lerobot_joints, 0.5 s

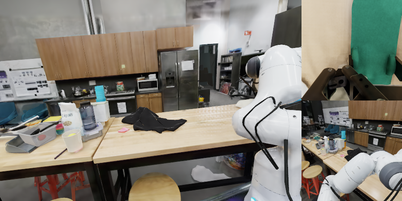R joints -52 42 -10 -83 10 125 -56, 368 -625 7, 0 0 -100, 16 99 0, 63. Camera -216 455 451, 94 -24 -25, -27 -96 -9
{"j1.pos": -51.8, "j2.pos": 41.5, "j3.pos": -10.1, "j4.pos": -82.6, "j5.pos": 10.2, "j6.pos": 124.9, "j7.pos": -56.2, "grip.pos": 72}

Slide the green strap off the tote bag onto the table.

{"j1.pos": -49.6, "j2.pos": 37.0, "j3.pos": -10.9, "j4.pos": -86.6, "j5.pos": 9.5, "j6.pos": 124.1, "j7.pos": -54.7, "grip.pos": 26}
